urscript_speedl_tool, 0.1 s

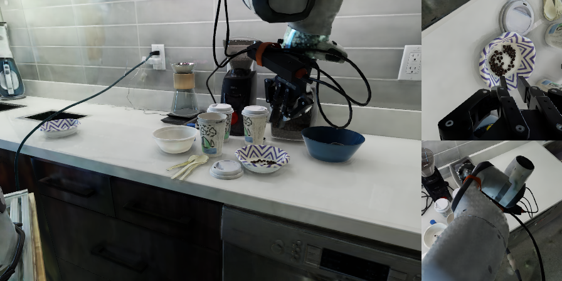R 164 189 652, -15 95 26, -54 -30 79, 19. Camera 338, 0 35 94, 100 1 0

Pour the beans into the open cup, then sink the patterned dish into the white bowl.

speedl(in_tool([0.025, -0.096, 0.084, -0.27, -0.17, 0.56]), a=5)
rq_move(142)
